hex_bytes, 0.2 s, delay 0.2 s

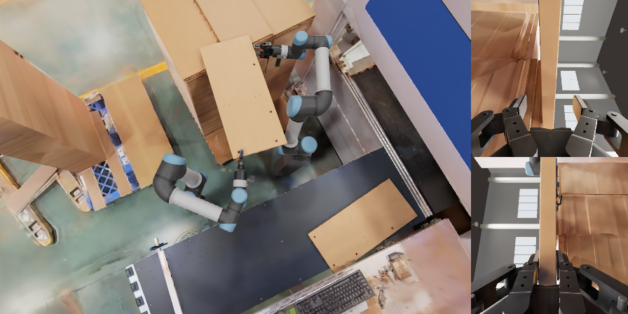R 35 1454 324, 6 0 100, 0 100 0, 18. L 127 1458 987, -100 1 9, -1 -100 1, 60. Camera 1941, 0 98 20, 100 0 0

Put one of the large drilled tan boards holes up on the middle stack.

800800800800800800FFE7F78E578780080080042A
